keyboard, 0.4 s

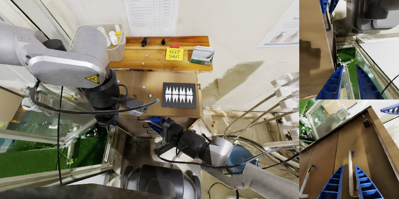R -49 572 143, -82 28 50, 3 -85 53, 25. L -174 452 121, -12 97 -21, -6 -22 -97, 28. Camera 444, -8 91 40, 100 9 0

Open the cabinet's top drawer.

R> x5 L> x1
